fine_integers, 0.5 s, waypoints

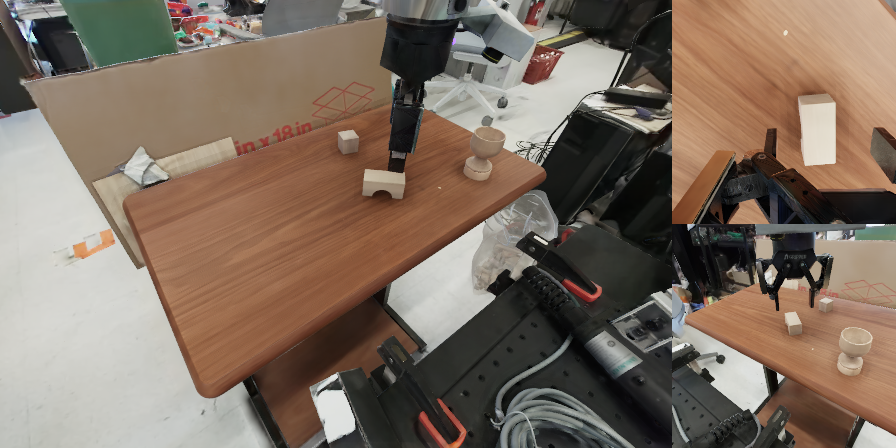R 536 -17 69, -1 2 -100, -70 71 2, 71. Camera 256 276 321, 59 -40 -70, -55 -83 1
53565,-1736,6935,-11852,29080,333,7109

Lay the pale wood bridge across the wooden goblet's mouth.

54325,-504,4914,-13047,28653,-1,7178
